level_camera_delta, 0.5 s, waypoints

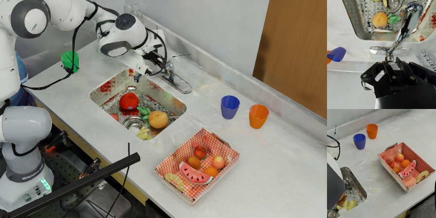R -19 1151 1248, 33 89 32, -75 4 66, 35. Camera 1288, 0 75 66, 100 0 0

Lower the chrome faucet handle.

R496505499501501501466
